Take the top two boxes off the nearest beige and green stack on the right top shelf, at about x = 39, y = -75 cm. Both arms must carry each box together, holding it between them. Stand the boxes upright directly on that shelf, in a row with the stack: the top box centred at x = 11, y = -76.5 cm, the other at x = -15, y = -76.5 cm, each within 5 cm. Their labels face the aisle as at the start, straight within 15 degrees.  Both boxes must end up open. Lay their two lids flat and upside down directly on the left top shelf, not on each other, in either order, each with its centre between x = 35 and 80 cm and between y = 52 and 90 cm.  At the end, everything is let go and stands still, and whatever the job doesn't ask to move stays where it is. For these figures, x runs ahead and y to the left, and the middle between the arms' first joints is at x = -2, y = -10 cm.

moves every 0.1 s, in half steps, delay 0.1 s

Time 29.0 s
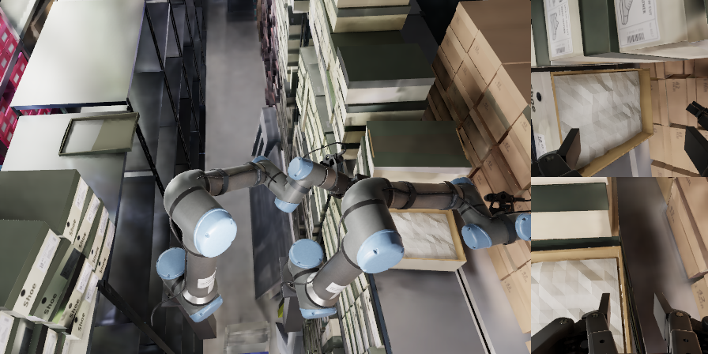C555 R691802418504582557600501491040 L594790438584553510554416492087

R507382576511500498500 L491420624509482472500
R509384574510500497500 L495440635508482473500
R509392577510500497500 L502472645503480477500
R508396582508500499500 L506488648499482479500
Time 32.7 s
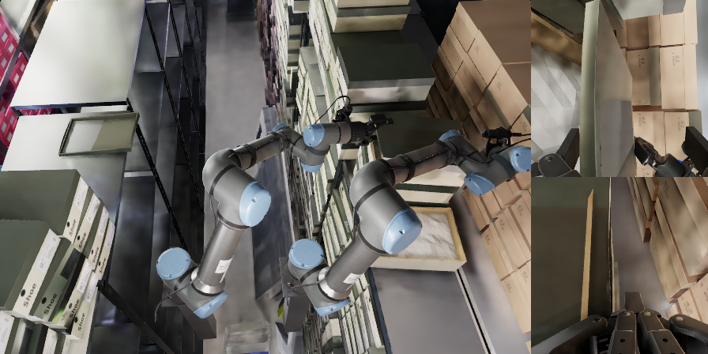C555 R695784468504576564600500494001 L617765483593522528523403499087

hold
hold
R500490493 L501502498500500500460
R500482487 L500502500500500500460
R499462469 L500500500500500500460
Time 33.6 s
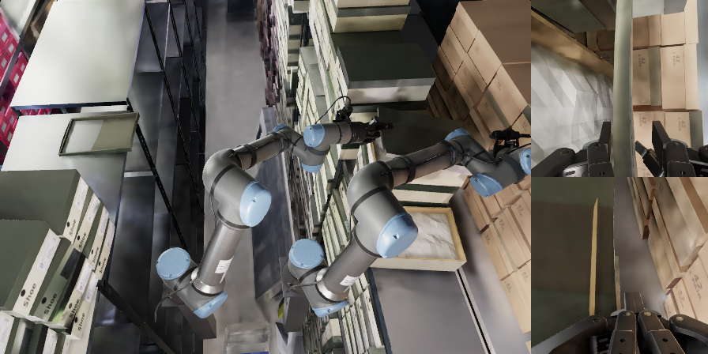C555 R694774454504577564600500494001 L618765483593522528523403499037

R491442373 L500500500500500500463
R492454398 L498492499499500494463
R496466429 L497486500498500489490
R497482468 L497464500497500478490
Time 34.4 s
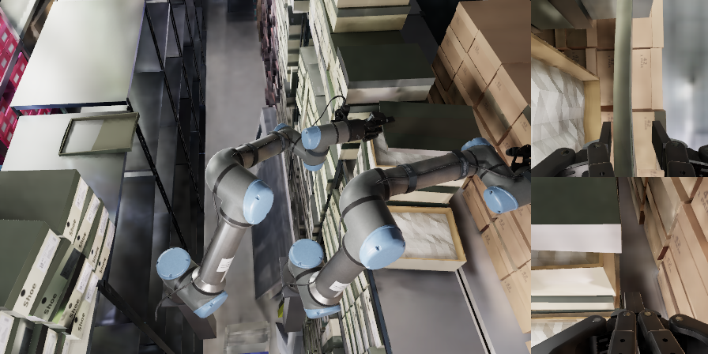C555 R693766434504576564600500494001 L617751482596504528504400501037

R498494499 L503382487500500487490
R498496499 L501408488500500490490
L500434490499500494490
L499468494
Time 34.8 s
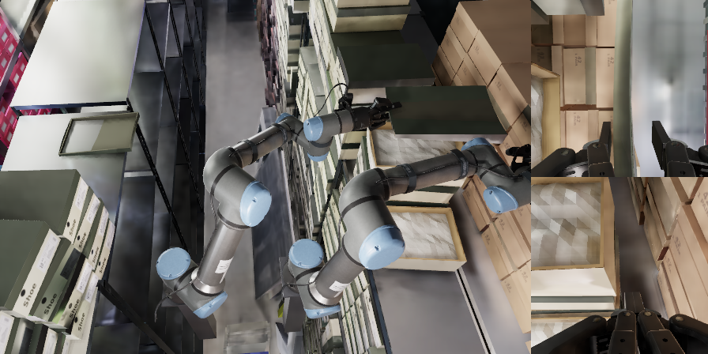C555 R693765434504576564600500494001 L618735481596498528498400501037

L500482497
L500494497
L500494497
L500496497
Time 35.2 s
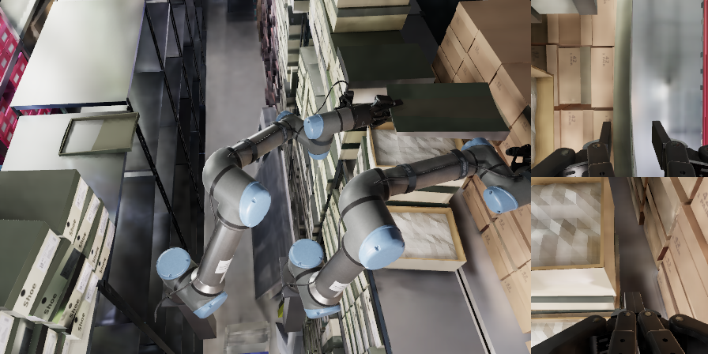C555 R693765434504576565600500494001 L618733480596498528497400501037

L498496499
L498496499
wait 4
L482492511507492500490
L463486525516486499490
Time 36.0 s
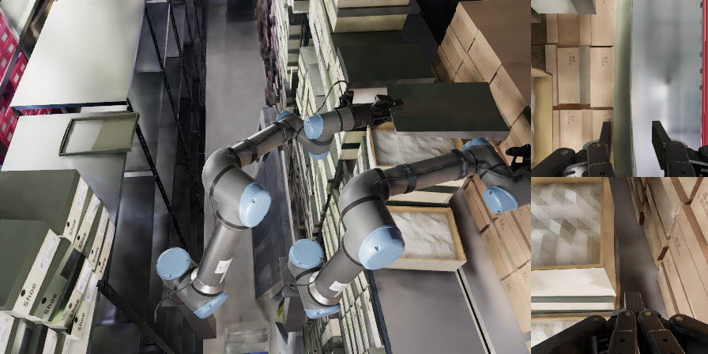C555 R693765434504576565600500494001 L617733481596498529497400501037

L417468553532468501490
L385456571542456502490
L354442580548446504490
L349442579549446505490
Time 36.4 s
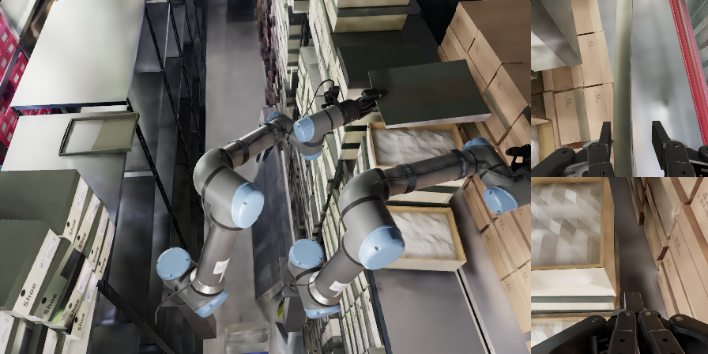C555 R693765434504576565600500494001 L595724494584487553503404473037

L343444574548446506490
L340448571547446508490
L336456566542446512490
L333462564539444515490
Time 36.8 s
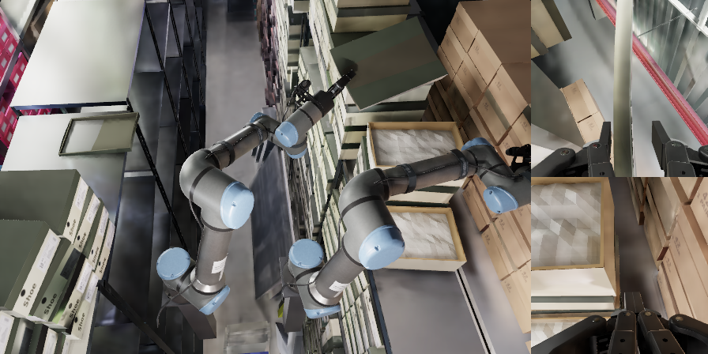C555 R693765434504576565600500494001 L565715506563473573522416450037

L330476561535442517490
L328486560534442518490
L327506559529440525490
L328518557525440527490
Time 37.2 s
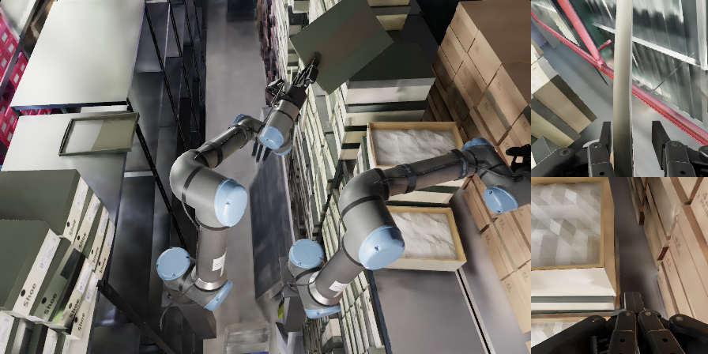C555 R693765434504576565600500494001 L537712516540463584547430447037

L332538555519440532490
L333550554515440534490
L340568551506440538490
L342578548502442540490
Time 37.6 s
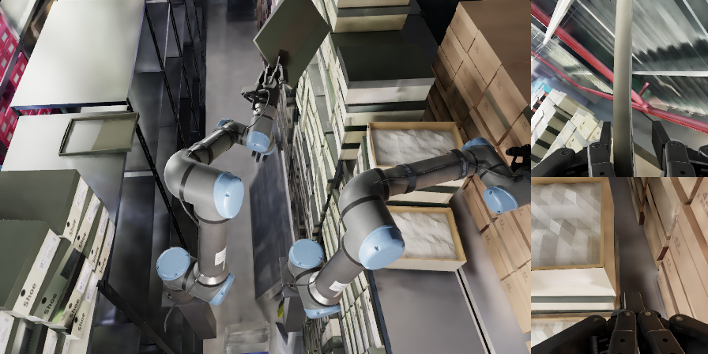C555 R693765434504576565600500494001 L503722527511460591581451469037

L347592542496444542490
L348598540492446544490
L353604531487448543490
L353608528483448545490
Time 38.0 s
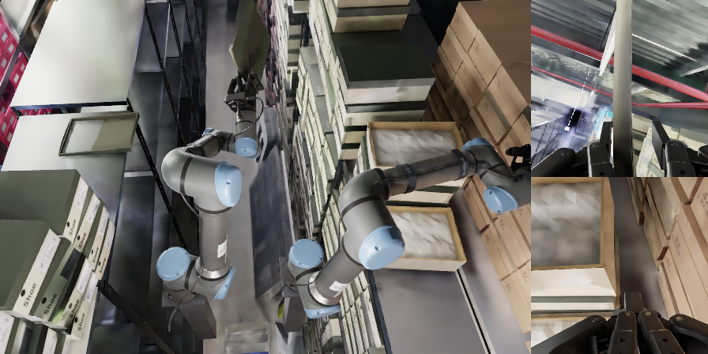C555 R693765434504576565600500494001 L475739533489465593597475502037

L355612518480450545490
L355614515476450545490
L355614505473452545490
L356614498469452544490
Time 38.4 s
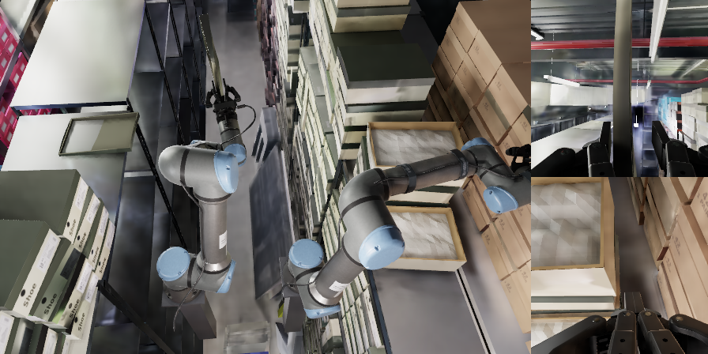C555 R693765434504576565600500494001 L451757535471472591595502531037

L354612487466454545490
L355612482464454543490
L354610474462456544490
L355608470458456541490
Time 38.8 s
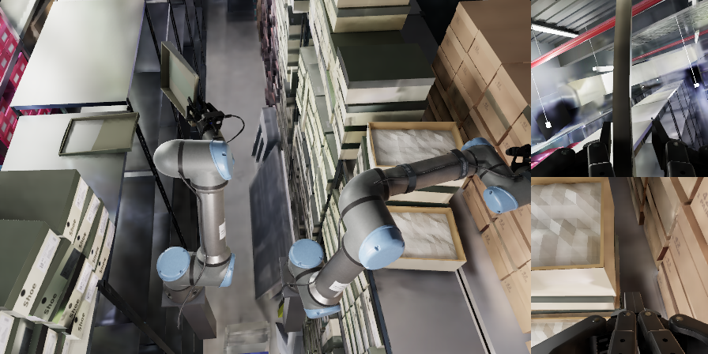C555 R693765434504576565600500494001 L421780531449482584574540554037

L353606458456456542490
L353604456454456540490
L355602450451456538490
L354600447451456535490
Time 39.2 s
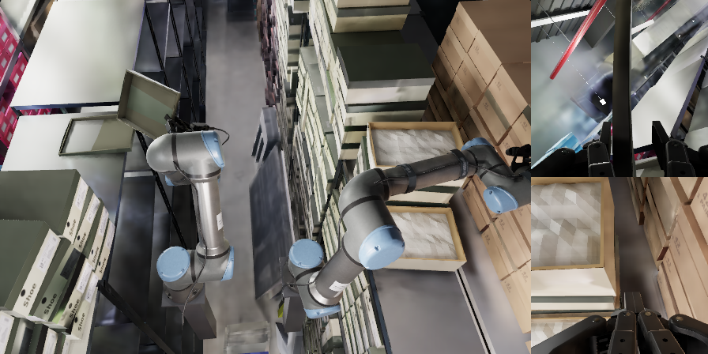C555 R693765434504576565600500494001 L394798522431489571544572554037

L358602442450456532490
L359604440449458531490
L365610442449460527490
L367614446449460524490
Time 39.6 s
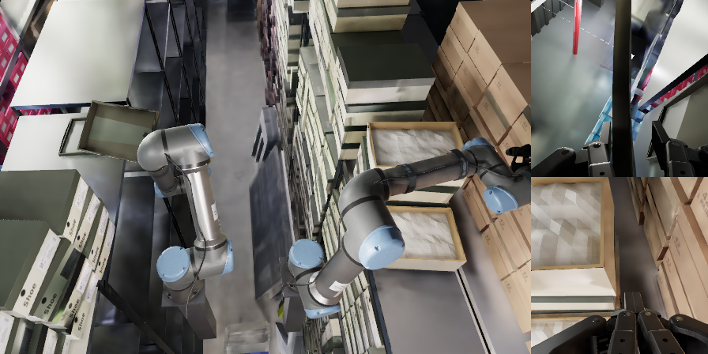C555 R693765434504576565600500494001 L371814513417494555519591538037

L376624451450462520490
L382632453452466516490
L402638463459472511490
L416640468466476509490
